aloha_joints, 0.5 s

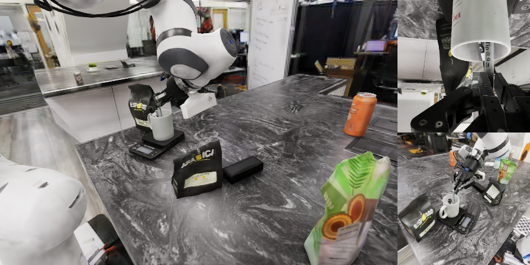R joints 26 -17 -28 -138 53 110 -118, 441 176 169, -2 82 -57, -100 -2 1, 9. Camera 34 -383 390, 65 61 -45, 66 -75 -5
[0.460, -0.290, -0.485, -2.411, 0.921, 1.927, -2.061, 0.11]

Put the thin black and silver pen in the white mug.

[0.464, -0.304, -0.481, -2.431, 0.923, 1.961, -2.057, 0.32]
